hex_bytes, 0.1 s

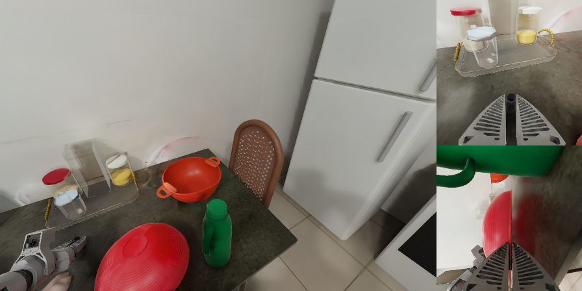R -123 610 186, -77 19 61, 15 98 -12, 3. L -511 643 359, -18 64 75, 97 0 23, 18. Base. Camera 679, 0 53 85, 100 0 0

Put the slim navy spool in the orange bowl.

800800800800800800FFF800800800800800800E7E800800800
